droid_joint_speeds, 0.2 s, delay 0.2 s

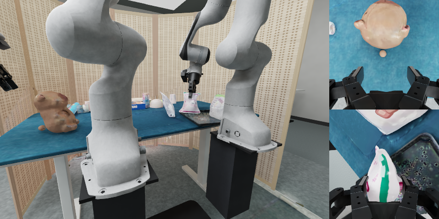R joints 5 -3 -13 -149 19 121 -111, 331 -236 119, -35 34 -87, 62 -62 -49, 51. L joints 35 7 19 -121 -20 108 101, 336 596 203, 6 -42 -90, -99 -14 0, 70. Camera -437 277 251, 89 -39 -22, -40 -92 1

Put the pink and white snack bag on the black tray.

[-0.07, 0.17, -0.05, 0.16, -0.12, -0.07, -0.25, 0.40, 0.00, 0.00, 0.00, 0.00, 0.00, 0.00, 0.00, 0.18]
